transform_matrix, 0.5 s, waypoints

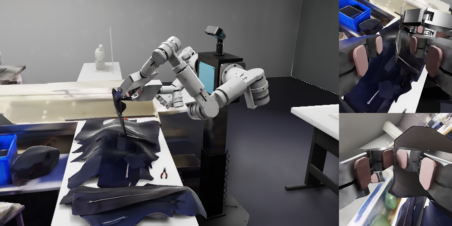R 665 48 411, 93 34 14, 30 -50 -81, 14. L 647 149 416, 20 -79 -58, -93 -34 14, 71. Camera 943 1677 879, -32 -88 -34, -94 34 0
right matrix: 0.206 0.305 0.930 0.665 -0.796 -0.500 0.341 0.048 0.568 -0.811 0.139 0.411; gripper: 0.014
left matrix: 0.307 -0.930 0.202 0.647 -0.512 -0.340 -0.789 0.149 0.802 0.139 -0.580 0.416; gripper: 0.071

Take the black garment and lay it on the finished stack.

right matrix: 0.200 0.301 0.932 0.663 -0.796 -0.505 0.334 0.050 0.572 -0.809 0.139 0.416; gripper: 0.013
left matrix: 0.311 -0.930 0.197 0.666 -0.513 -0.338 -0.789 0.075 0.800 0.144 -0.582 0.361; gripper: 0.050
